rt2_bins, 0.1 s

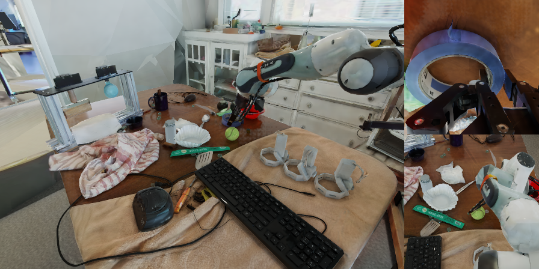R 769 -366 26, 36 10 -93, -25 97 1, 21. Camera 372 515 522, 47 -72 -51, -84 -54 -2

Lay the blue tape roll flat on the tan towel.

0 128 128 128 128 128 128 255
